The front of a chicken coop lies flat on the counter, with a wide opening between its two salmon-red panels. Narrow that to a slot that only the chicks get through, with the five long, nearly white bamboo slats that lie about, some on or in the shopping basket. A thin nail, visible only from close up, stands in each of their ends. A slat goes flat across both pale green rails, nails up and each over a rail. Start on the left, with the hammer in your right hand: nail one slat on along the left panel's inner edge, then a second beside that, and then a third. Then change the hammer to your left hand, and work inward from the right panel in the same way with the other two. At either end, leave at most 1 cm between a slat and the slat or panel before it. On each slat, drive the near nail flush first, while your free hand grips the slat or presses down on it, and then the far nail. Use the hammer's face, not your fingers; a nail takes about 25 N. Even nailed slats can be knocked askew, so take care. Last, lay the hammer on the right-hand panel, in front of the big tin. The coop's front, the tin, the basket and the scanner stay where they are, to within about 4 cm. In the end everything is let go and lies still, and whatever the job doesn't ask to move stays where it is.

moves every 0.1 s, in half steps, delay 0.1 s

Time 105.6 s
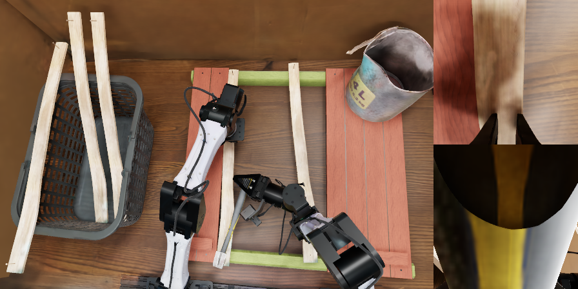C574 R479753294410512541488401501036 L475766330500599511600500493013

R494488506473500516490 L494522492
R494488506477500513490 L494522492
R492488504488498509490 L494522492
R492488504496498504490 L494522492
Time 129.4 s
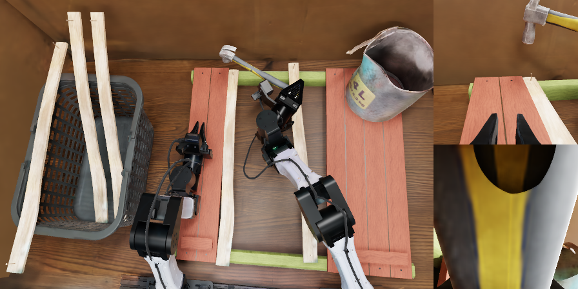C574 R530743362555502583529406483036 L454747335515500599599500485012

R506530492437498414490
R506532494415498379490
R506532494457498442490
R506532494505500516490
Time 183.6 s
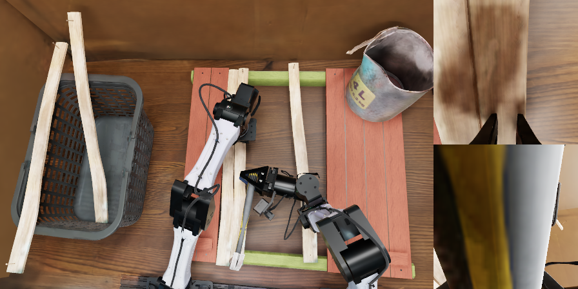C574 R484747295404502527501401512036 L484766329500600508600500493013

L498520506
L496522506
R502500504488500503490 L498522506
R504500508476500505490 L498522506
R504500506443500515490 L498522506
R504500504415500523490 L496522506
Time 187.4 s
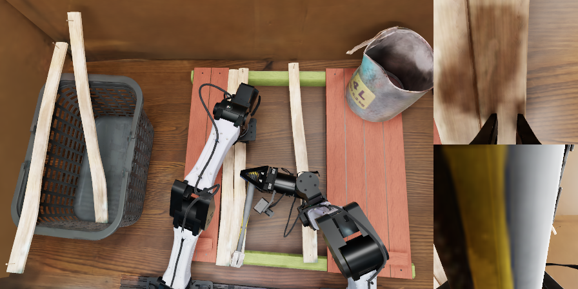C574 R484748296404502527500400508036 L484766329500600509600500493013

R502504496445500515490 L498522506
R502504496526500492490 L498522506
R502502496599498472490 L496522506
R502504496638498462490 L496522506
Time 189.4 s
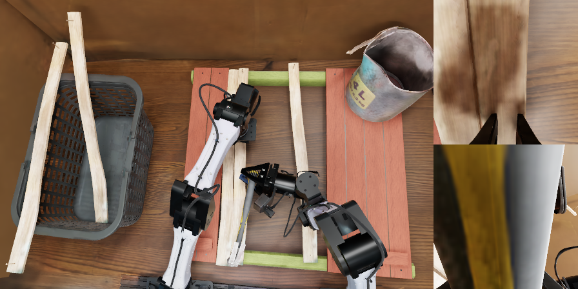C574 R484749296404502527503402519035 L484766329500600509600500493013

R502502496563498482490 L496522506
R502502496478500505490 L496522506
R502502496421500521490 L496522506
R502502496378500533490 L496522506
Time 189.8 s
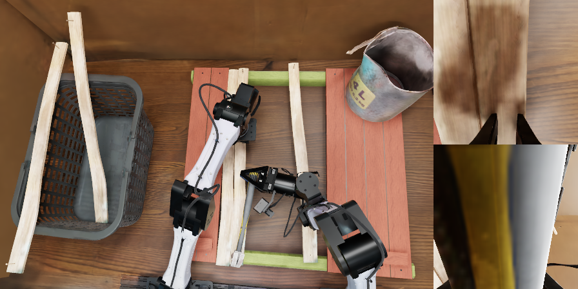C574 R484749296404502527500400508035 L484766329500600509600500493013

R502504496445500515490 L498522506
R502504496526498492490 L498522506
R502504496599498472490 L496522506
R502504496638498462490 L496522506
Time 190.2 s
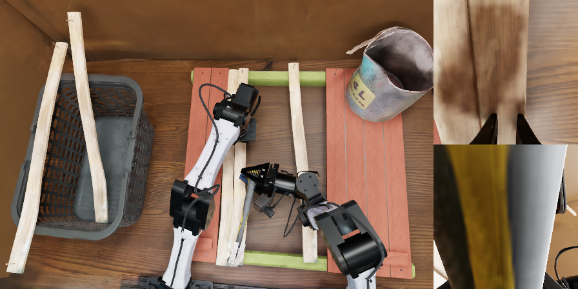C574 R484749296404502527503402519035 L484766329500600509600500493013

R502504496563498482490 L496522506
R502504494476500505490 L498522506
R502504494466500508490 L498522506
R502504494470500508490 L498522506
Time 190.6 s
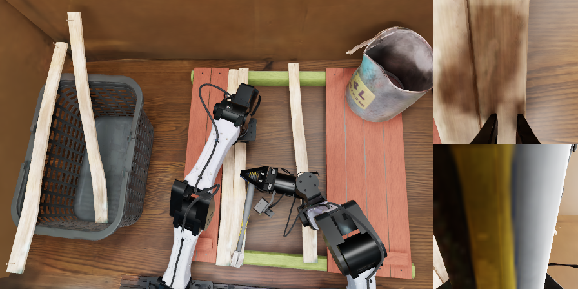C574 R484749296404502527499400505035 L484766329500600509600500493013

R502504496484500505490 L498522506
R502504494492500502490 L496522506
R502506494494500500490 L496522506
R502504496 L496522506
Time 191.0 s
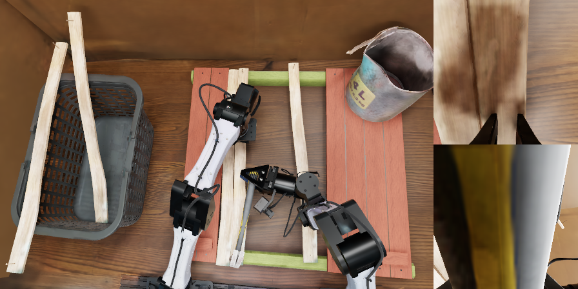C574 R484749296404502527501401510035 L484766329500600509600500493013

R502504494 L498522506
R502504494 L498522506
R502504496 L496522506
R502504496 L496522506
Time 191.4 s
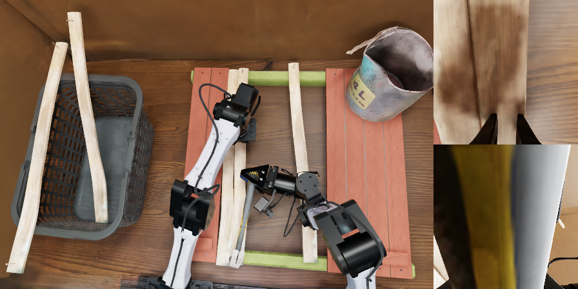C574 R484749296404502527501401511035 L484766329500600509600500493013

R500506496486500497490 L498522506
R498508498474500494490 L496522506
R496500500444500505490 L498522506
R496474500427504520490 L498522506
R494464498488498509490 L496522506
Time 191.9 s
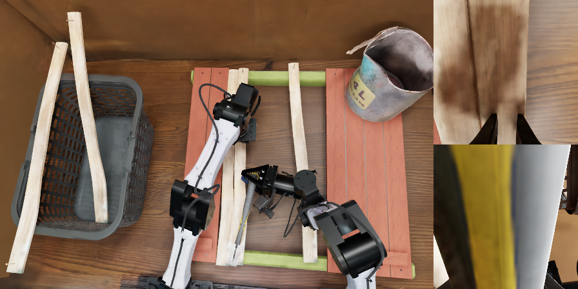C574 R485755296404510528500407536035 L484766329500600509600500493013

R494464498556494491490 L496522506
R494470496617488473490 L496522506
R494472496650486463490 L498522506
R494472496573490484490 L496522506
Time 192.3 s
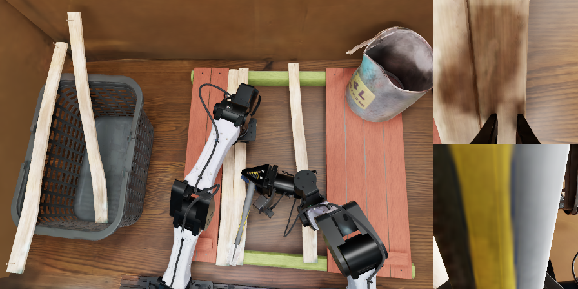C574 R485754297405510529492401507035 L484766329500600509600500493013

R494472498488496509490 L496522506
R496480498431502522490 L498522506
R494482498388504535490 L498522506
R494482498453500517490 L496522506
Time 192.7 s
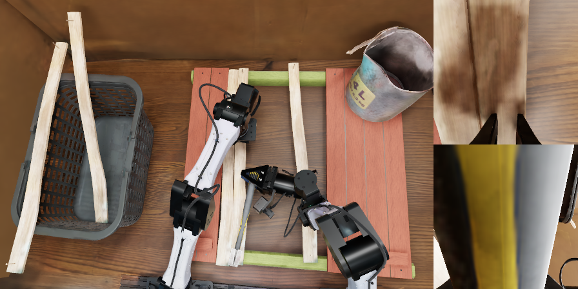C574 R485753296404509528499404526035 L484766329500600509600500493013

R494484498532494494490 L496522506
R494484498605488474490 L496522506
R492484498642486464490 L498522506
R492484498569490484490 L498522506
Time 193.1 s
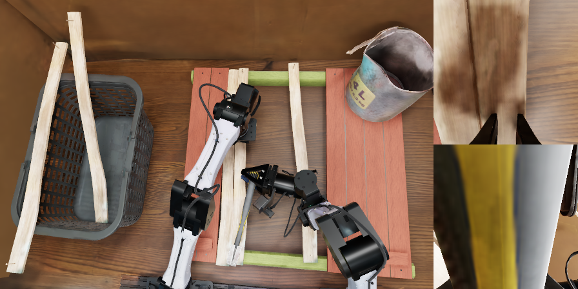C574 R485753297405509528492400506035 L484766329500600509600500493013

R492484498484496509490 L496522506
R494484498429500524490 L498522506
R492484498388504535490 L498522506
R492486498451498517490 L498522506
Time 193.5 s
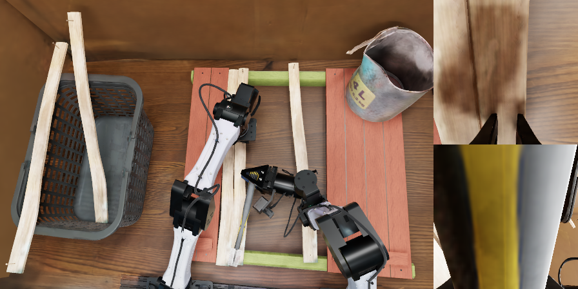C574 R485752297405509528499403526035 L484766329500600509600500493013

R492486498532494494490 L496522506
R492488498605488474490 L496520506
R492488500642486462490 L496522506
R492488500567492484490 L498522506
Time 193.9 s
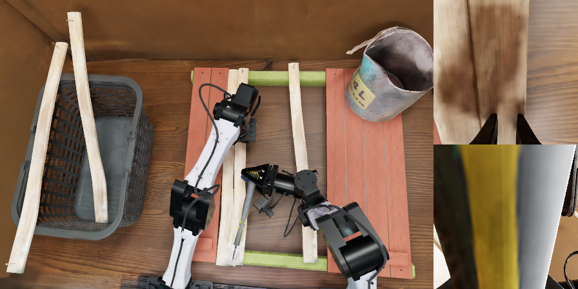C574 R485752297405509529492400505035 L484766329500600509600500493013

R492486500482496507490 L496522506
R494486500427502524490 L498520506
R492486500386504535490 L496522506
R492488500451500517490 L496522506
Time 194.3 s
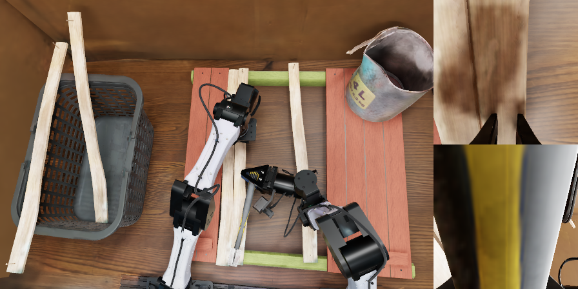C574 R485753297405509528499403526036 L484766329500600509600500493013

R492488500532494494490 L498522506
R492488500603488474490 L496522506
R492490500642486464490 L496522506
R492488500567490484490 L496522506
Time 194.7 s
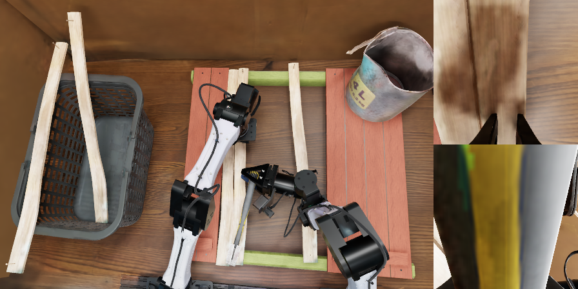C574 R485752297405509529492400505035 L484766329500600509600500493013

R492488500482496507490 L498522506
R492490500473498510490 L498522506
R490490501477496509490 L496522506
R490490501488496507490 L498520506
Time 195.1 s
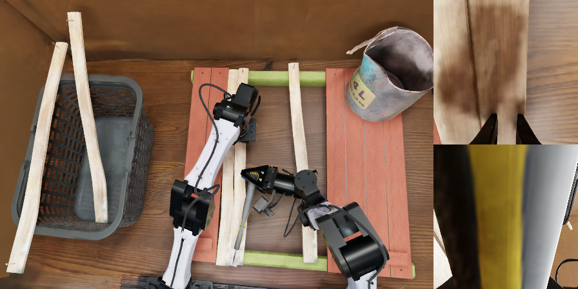C574 R485752297405509529494401511036 L484766329500600509600500493013

R492490500496496504490 L496522506
R492490500 L496522506
R492490500 L498522506
R492490500 L496522506
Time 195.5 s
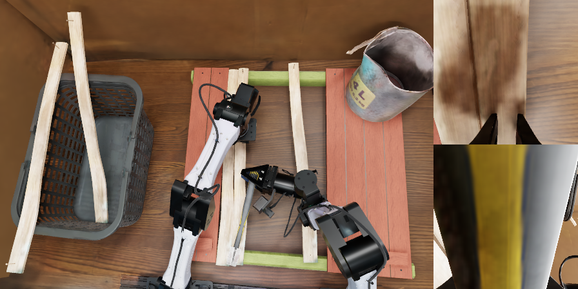C574 R485752297405509529495401514036 L484766329500600509600500493013

R494492500 L496522506
R494494498 L498522506
R496498498 L498522506
R498498498 L496522506
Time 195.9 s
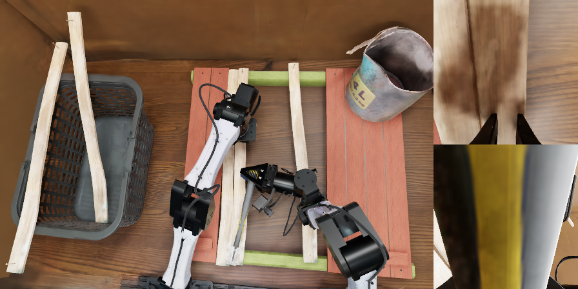C574 R484751297404508528496401513036 L484766329500600509600500493013

L496522506
L498522506
L496522506
L496522506
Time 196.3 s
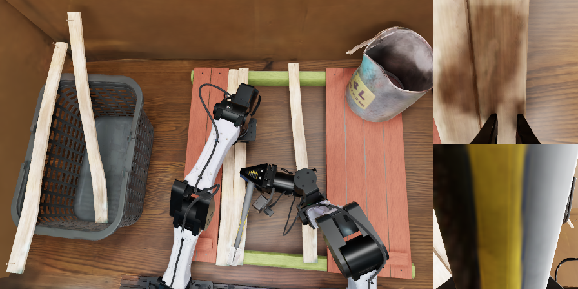C574 R484751297404507527496401513036 L484766329500600509600500493013

L498514506
L496506506
L492490500
L488474497498500502500
L469462478494500502500
L456450471494502500500
L465450480
L458444470500504498500
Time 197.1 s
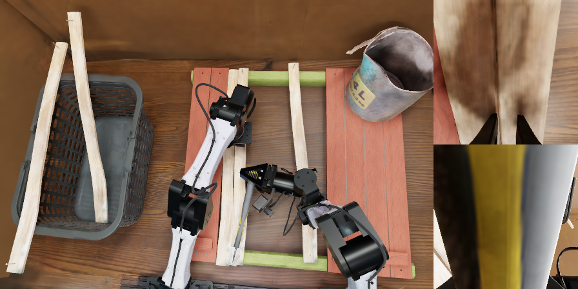C574 R484751297404507527496401513036 L478766323497600499600503494013

L454444461498504496500
L445440449496506496500
L445442445496506496500
L451446443496506496500
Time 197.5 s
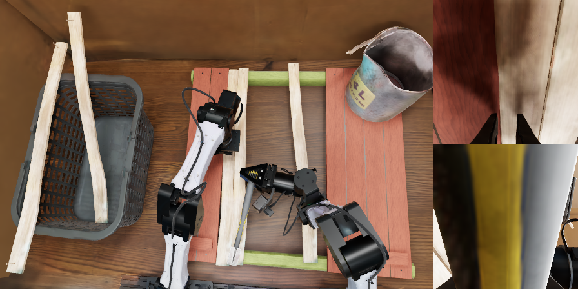C574 R484751297404507527496401513036 L468763314496599491600504493013

L454450441494508496500
L462454434492508496500
L470458430490508497500
L478460427490506495500
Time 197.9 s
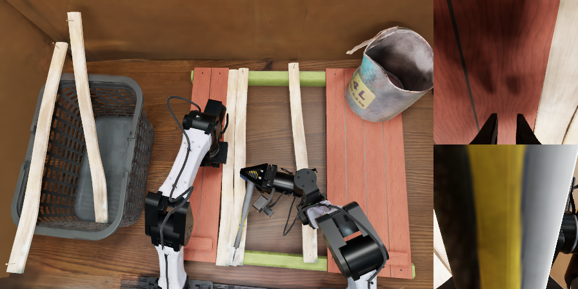C574 R484751297404507527496401513036 L460761301494598479599504491013

L486464427492506494500
L492466424490506497500
L496468426490506497500
L501472450496504496500
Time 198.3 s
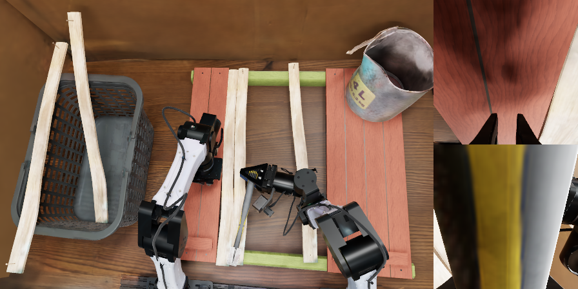C574 R484751297404507527496401513036 L457760287493594467599504489013

L506474458500504494500
L506474462500504494500
L506474464500504496500
L508474469502504496500
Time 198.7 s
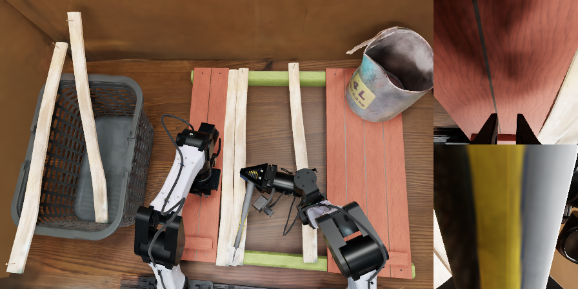C574 R484751297404507527496401512036 L456759280493592461599503489013

L509476475502504496500
L509476479504504496500
L509476483504504496500
L509476483506504496500
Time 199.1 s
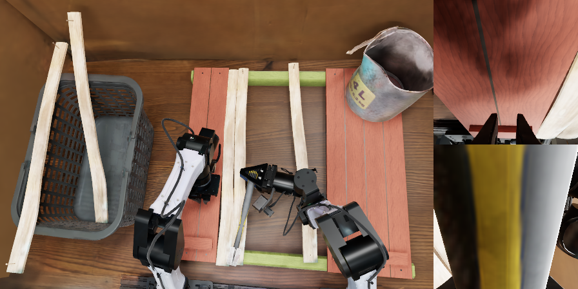C574 R484751297404507527496401512035 L456759276492590458599503488013

L509476483506504496500
L509478483506504494500
L509478489506504494500
L510478495506504496500
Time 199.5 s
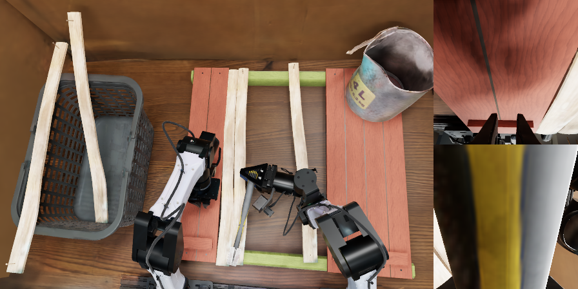C574 R484751297404507527496401512035 L456759273492590456599503488013

L510478499508504496500
L510480501508502496500
L510480503510502495500
L510480503510502495500
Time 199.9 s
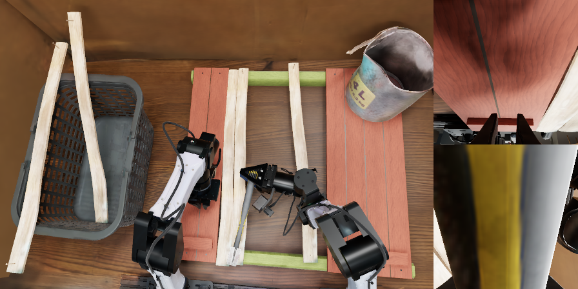C574 R484751297404507527496401512035 L456758273492590456599502487013

L508482502508502496500
L504490502
L502496502
hold
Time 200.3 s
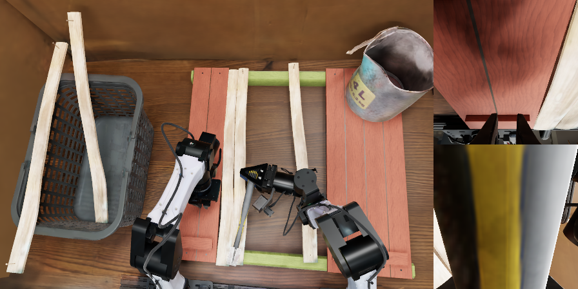C574 R484751297404507527496401512035 L457756273494591459599501487013

hold
R508498502496502502490 L500498506506502500500
R516494503494506504490 L501496510510500499500
R536488506486512509490 L501494522520500497500
R556486507477518511490 L500494534530500496500
R583486509465526516490 L498494540536500496500
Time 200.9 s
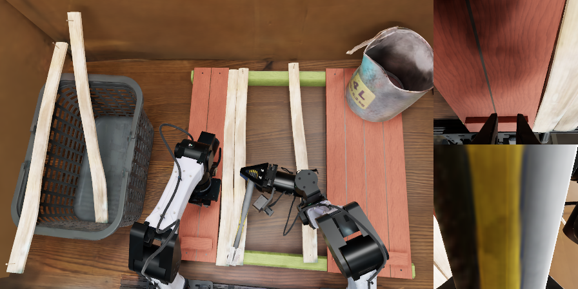C574 R486749298405505530500401514035 L458755276496595468599500486013

R595476510461532520490 L495492544540500498500
R573476508469526518490 L492494531528500500500
R573478508467526518490 L490494531530500502500
R581478507465528520490 L488496539534500502500
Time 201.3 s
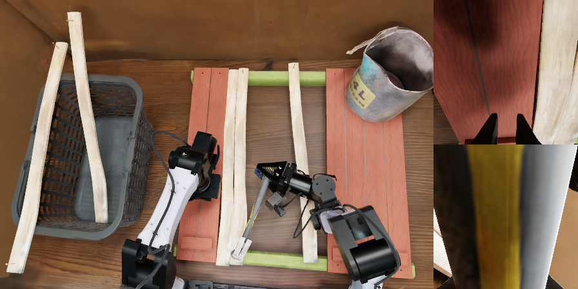C574 R497746299409501541510404527035 L459753282500599487599498486013

R573482508471524516490 L488496533528498502500
R577476510469526518490 L486494533530498502500
R583478507467530520490 L486496541536498500500
R570484504473526516490 L486496531528498502500
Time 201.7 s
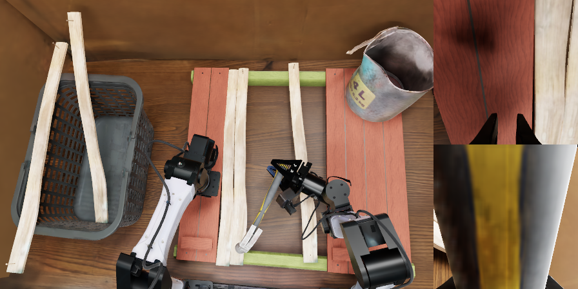C574 R508742301414500551522410537035 L460752288504600508599497485013

R571486512471530518490 L486492533530498502500
R577490516469534518490 L486494543536498502500
R580488529473544518490 L487492549544498501500
R576486540481550517490 L483490549544496501500
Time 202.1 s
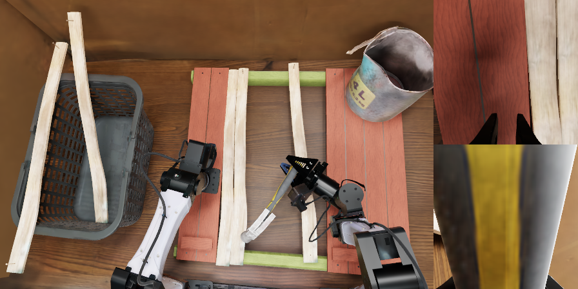C574 R517739304422501563535417544035 L461749296508595530599497484013

R565494548487556513490 L481492547544496501500
R561500554488560509490 L481496547542496502500
R560498561492564506490 L479500547542494500500
R554488563500564506490 L479504547542494500500
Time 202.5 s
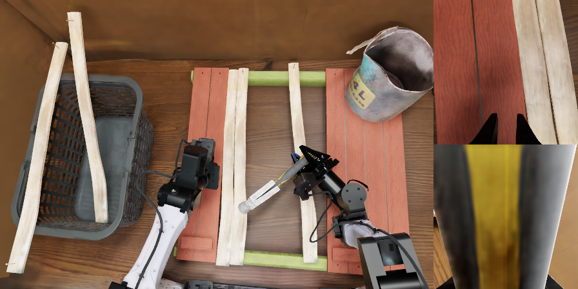C574 R525740312442504581550423540035 L462746305512582556598497483013

R552478567504564504490 L477508545542494500500
R552476573506564504490 L479510543540494502500
R557480577504566504490 L477512543540494502500
R558482575504566504490 L479512543540492500500
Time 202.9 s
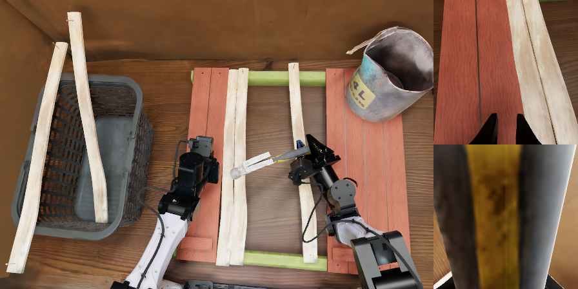C574 R530740321466504594560424525035 L462744314516561577598498482013

R556480571504566504490 L477522543538492500500
R554472569506564502490 L479536543534492500500
R546470565508564498490 L476544541530492500500
R540466562510562493490 L476544541530492500500
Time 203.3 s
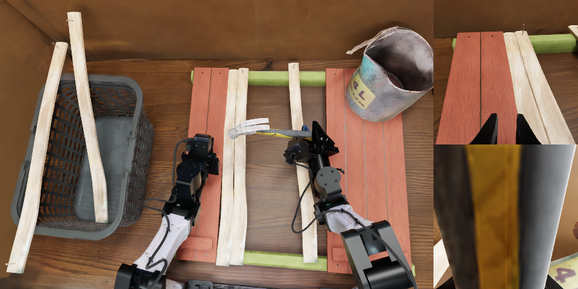C574 R535741332494508599563423510035 L462742323518534592598498482013

R531466558509560487490 L478540541532492500500
R525466555507560482490 L480542541532494500500
R521464553507558478490 L480546537526494500500
R517464549507558476490 L480546535522494499500
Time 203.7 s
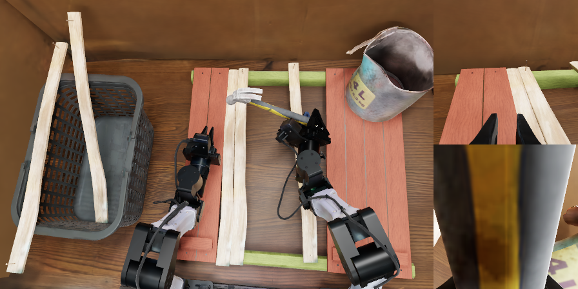C574 R536743341521511597556417497035 L462742330517508598599499483013

R517462547507558476490 L482534529516494499500
R517460545507558476490 L486520527512496499500
R520456529509544483490 L487510521508496500500
R519454523507540486490 L487508517
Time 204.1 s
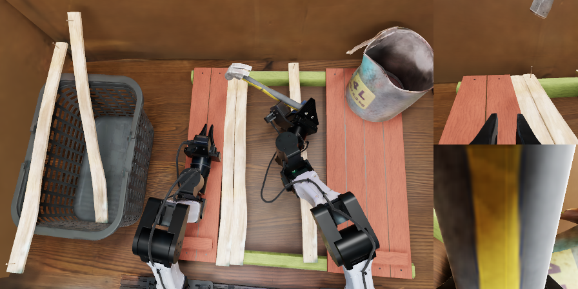C574 R536745349543509590541410489035 L461745333516500599599500484013

R515454521507536486490 L487510513
R507454524509532487490 L487510511
R505462516505526484490 L487510511
R505466512499522480490 L487510511
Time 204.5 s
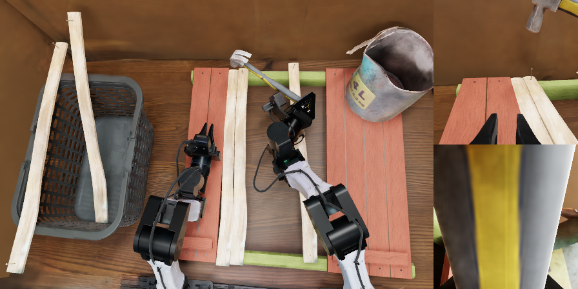C574 R537744352556506583531406486035 L461746333516500599599500484013

R505468510497520480490 L490508509
R504470508495514478490 L494502504
R504472504493510476490
R502468504497508480490
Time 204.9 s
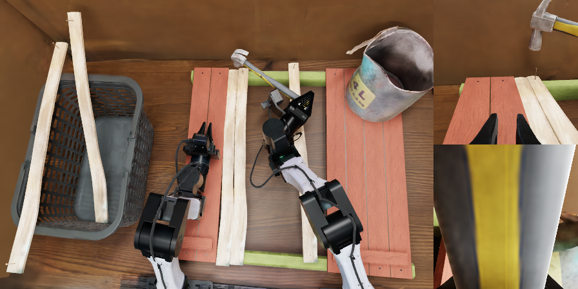C574 R537747353561505579516401494035 L460746334514500599599500486013

R500464504501506486490
R500458504508506494490
R498452504512506501490
R498452506516506505490
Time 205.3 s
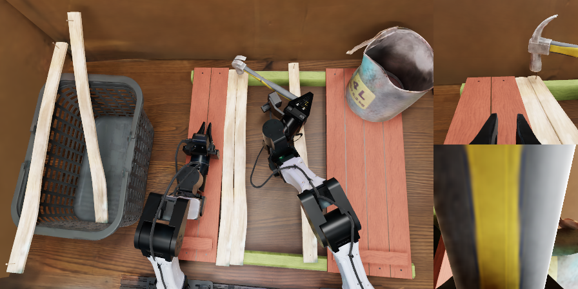C574 R538748353561505579507400501035 L459747334514500599599500486013

R500452506516506507490
R500454504516506507490
R500460502514504507490
R500470502510502505490
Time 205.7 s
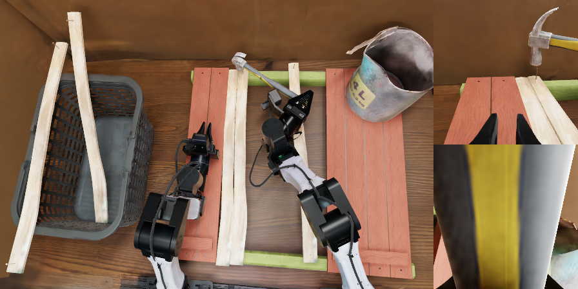C574 R538745354563502578508400496035 L459747334514500599599500486013

R500482500506500504490
R500486500
R500488500
R500490500
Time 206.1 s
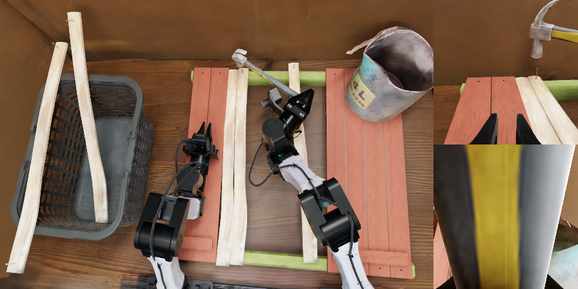C574 R538744354563502578509401495035 L459747334514500599599500486013

R498490500
R496492502507500510490
R494494506511500517490
R494494506533500542490
R496492504552500565490
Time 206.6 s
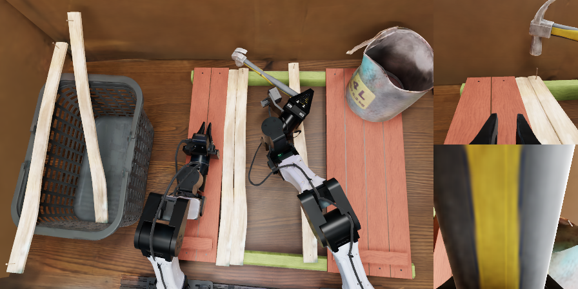C574 R537744354563502578515402491035 L459747334514500599599500486013

R498494502515500519490
R500494502470500464490
R500500500429500412490
R500504500405500383490
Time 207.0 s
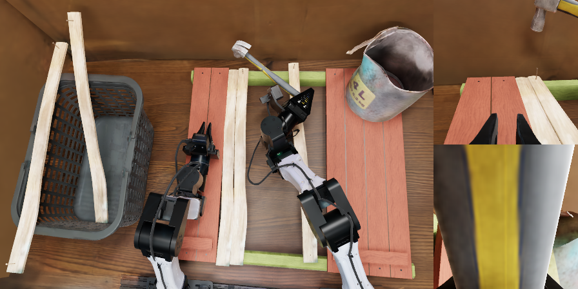C574 R537743355563502578515402490035 L459747334514500599599500486013

R500504500455500445490
R502504500511500515490
R506518496550500567490
R506516496576500600490
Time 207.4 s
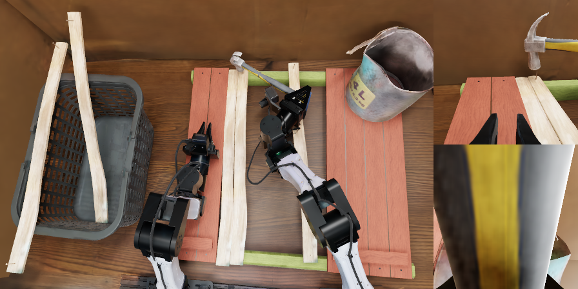C574 R536742355563501578504400498035 L459747334514500599599500486013

R506516496533502544490
R506516496479500477490
R508520496429500418490
R506522498403500383490
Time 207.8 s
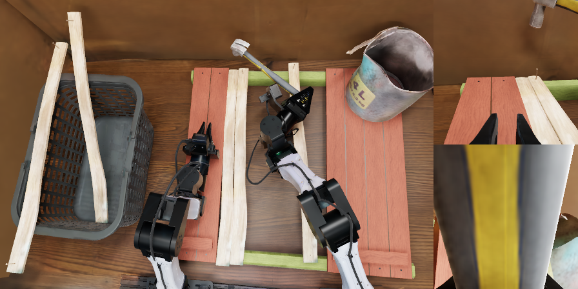C574 R536741355563501578516402489035 L459747334514500599599500486013

R506520498451500445490
R506518498507500514490
R506522496550500569490
R506518498578500600490
